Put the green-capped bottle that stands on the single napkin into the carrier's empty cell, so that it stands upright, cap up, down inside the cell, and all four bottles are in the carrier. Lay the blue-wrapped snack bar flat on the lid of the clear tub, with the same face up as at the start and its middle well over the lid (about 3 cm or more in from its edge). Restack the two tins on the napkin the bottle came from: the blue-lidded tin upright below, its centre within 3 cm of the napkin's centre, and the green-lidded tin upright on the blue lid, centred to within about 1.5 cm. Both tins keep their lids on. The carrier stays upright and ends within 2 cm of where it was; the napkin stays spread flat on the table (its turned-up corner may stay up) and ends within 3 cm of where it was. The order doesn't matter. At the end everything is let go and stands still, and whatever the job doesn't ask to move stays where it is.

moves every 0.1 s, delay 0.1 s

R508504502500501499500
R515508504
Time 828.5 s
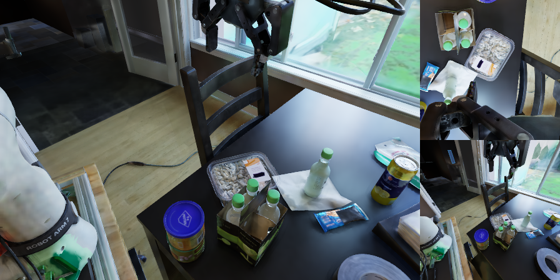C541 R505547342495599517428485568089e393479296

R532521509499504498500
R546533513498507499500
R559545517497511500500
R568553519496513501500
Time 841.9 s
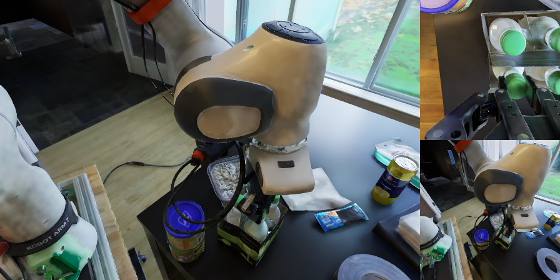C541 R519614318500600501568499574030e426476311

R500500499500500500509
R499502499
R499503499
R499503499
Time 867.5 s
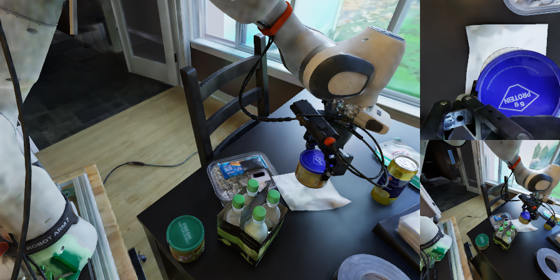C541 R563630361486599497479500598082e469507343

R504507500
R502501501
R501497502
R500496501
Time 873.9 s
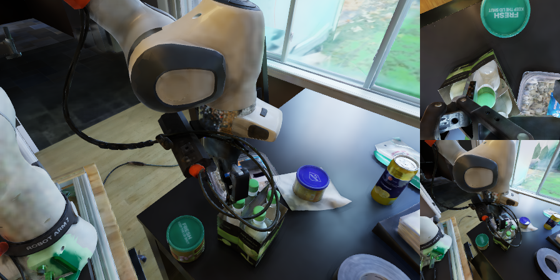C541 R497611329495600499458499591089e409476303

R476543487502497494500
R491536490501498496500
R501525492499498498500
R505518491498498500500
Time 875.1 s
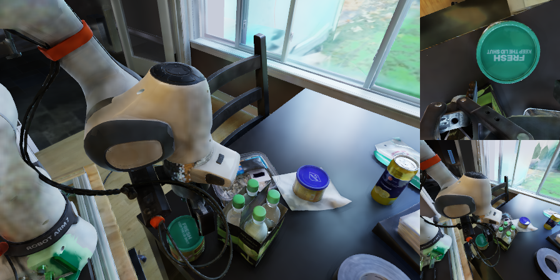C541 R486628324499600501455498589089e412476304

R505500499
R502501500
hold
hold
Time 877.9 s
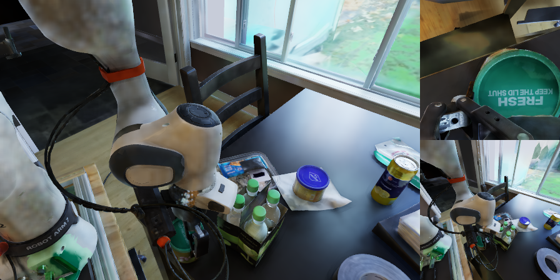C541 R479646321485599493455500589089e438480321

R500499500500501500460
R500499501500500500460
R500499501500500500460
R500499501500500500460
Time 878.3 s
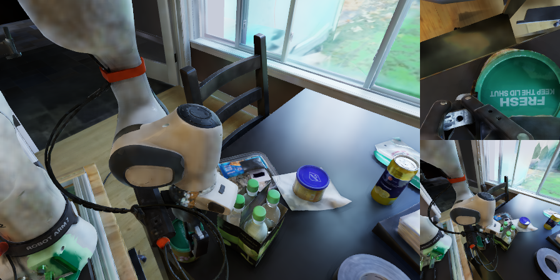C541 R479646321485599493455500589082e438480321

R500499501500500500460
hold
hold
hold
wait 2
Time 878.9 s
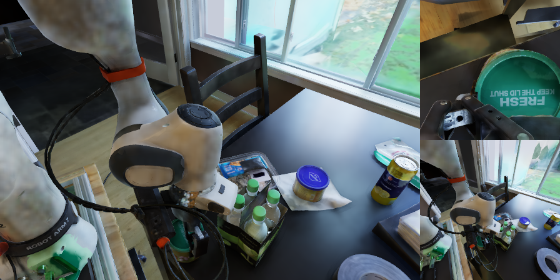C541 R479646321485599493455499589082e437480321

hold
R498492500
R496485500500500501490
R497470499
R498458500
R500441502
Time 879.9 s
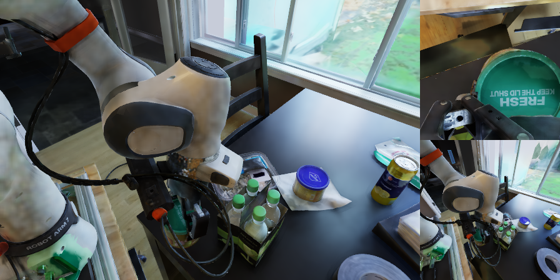C541 R479623320482598491454499589082e411476301

R542418521501501497490
R556434530
R566449537
R576467543
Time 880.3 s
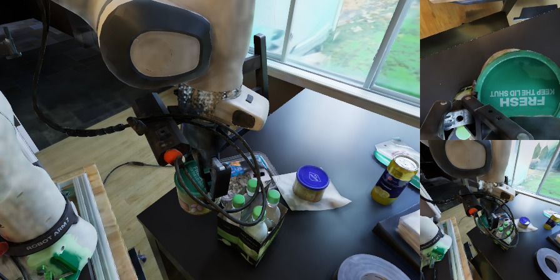C541 R491597324487599494455500589082e398479294

R584481545499500504490
R591496546498499505490
R595507546497498505490
R597518545497498505490
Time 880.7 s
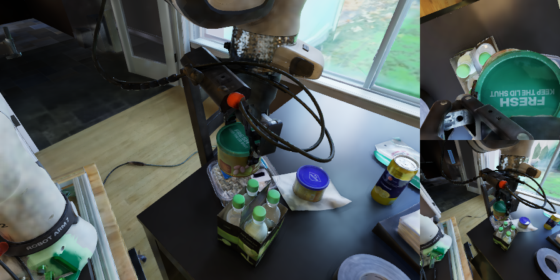C541 R512586336488599496456498590082e413476304

R598525545497498504490
R598534544497498504490
R596541544497498503490
R593552543497498503490
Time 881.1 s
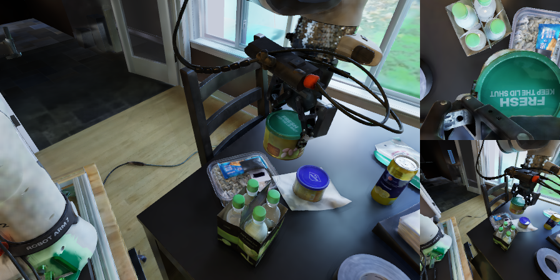C541 R536588347486599495457498590082e436480323

R589561541498498502490
R580570536499498501490
R572576532500498499490
R552570524
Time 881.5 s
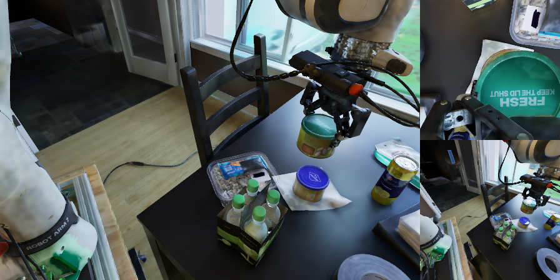C541 R558600358486599494457500590082e455493338

R537562519
R522548513501498500490
R513536510501498501490
R509526508
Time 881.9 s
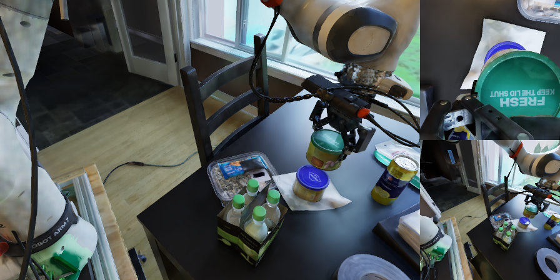C541 R567613361486599492457501590082e466504343

R507521508
R506519508
R505520507
R504521507
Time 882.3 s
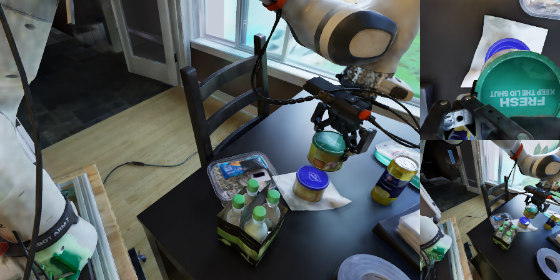C541 R568614361486599492456501590082e467505344

R503520505
R504515504
R504508502
R504501501
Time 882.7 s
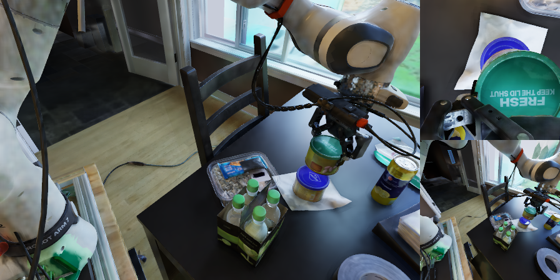C541 R568620363484599493455499589082e469508345

R502497501
R500495500
R499496500
R497498499
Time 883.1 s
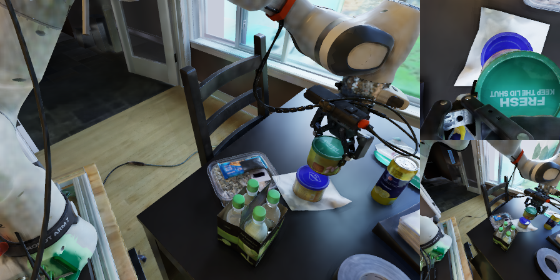C541 R569620363485599493455500589082e469509345

R497498499
R497498499
R497498499
R497498499
R497498499
R496499499
R496500499
R496500499
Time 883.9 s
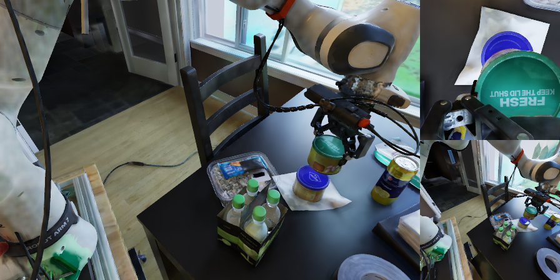C541 R570619363486599493455500589082e469509345

R497500500
R495506498500500499490
R492511497
R489521495
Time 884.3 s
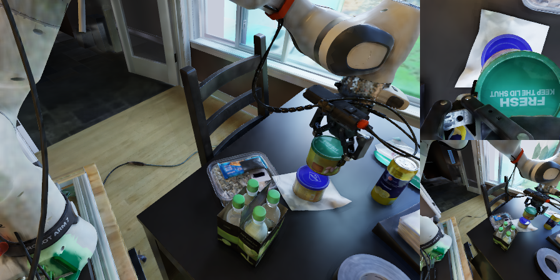C541 R568620363486599494456499590082e469508345

R487527495
R488527496
R490524498500499500490
R495515500
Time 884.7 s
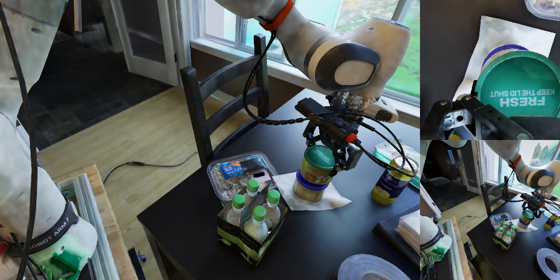C541 R565627361486599493456499590082e468507345

R500507501
R503503502
R504501502
R504501502
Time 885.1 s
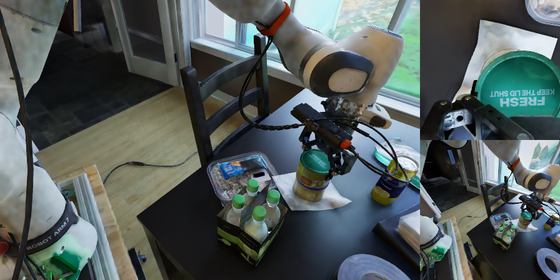C541 R563629360485599494455499589082e468507345

R504501502
R503501501
R503502501
R503502500
R503502500
R503502499
R503502499
R503502499
R503502499
R502501499
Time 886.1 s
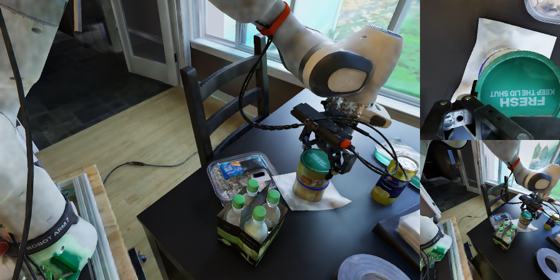C541 R564629361486599494455499589082e468508345

R502501500
hold
hold
hold
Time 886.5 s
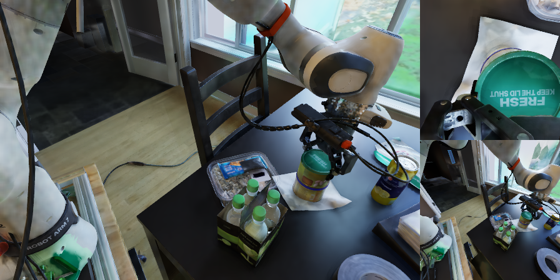C541 R564630361486599493455500589082e468508345

hold
R499499500500500501514
R499499500500500501507
R499499500500500501507
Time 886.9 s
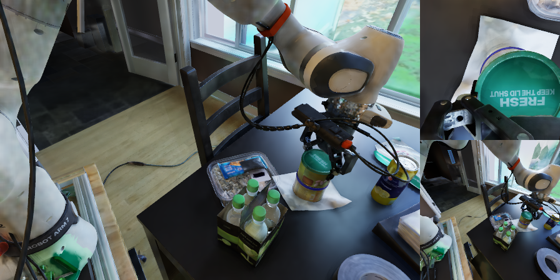C541 R564630361486599493455500589085e469508346

hold
R495492498
R493484498499500503500
R493467498
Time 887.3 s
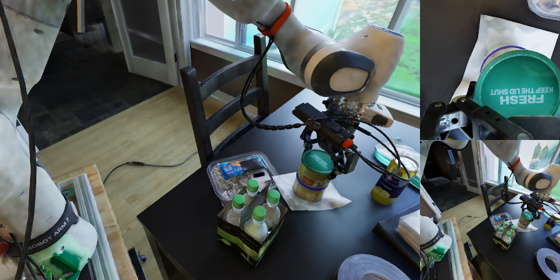C541 R565629361486599493455500589089e468508345

R494451499
R494436499
R494426498
R495436496
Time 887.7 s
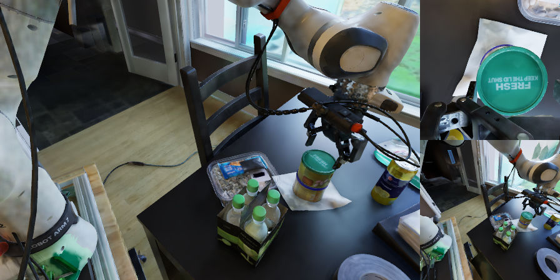C541 R565618362484599494455498589089e466505344

R496450495498500498500
R496472494497501498500
R495488493497501499500
R493498493496501500500
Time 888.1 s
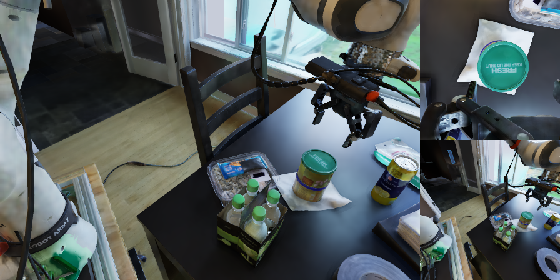C541 R566603363486599496454497589089e463500342

R493500493496501501500
R493500493496501500500
R494500493496501500500
R495500495497501500500
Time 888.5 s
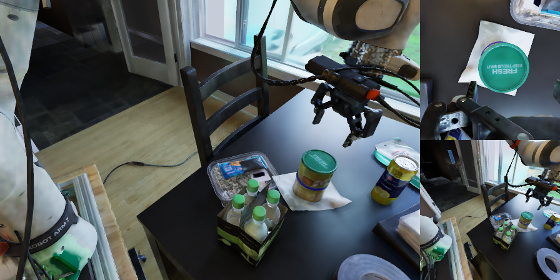C541 R565602362486599495454498589089e462499342

R495499497
R496498499
R497497500
R497497501
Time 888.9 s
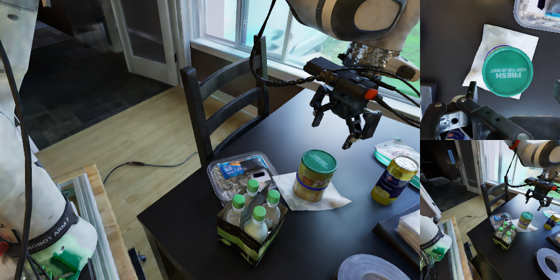C541 R565603361485599492455500589089e462499342

R498498501
hold
hold
R502501500
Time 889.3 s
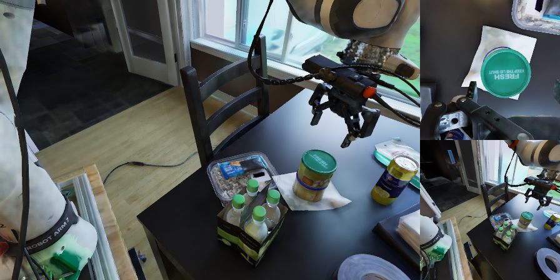C541 R564602361485599493455500589089e461498341

R502501500
R503501500
R503501500
R503501499
R503501499
R503501500
R502501500
R502501501
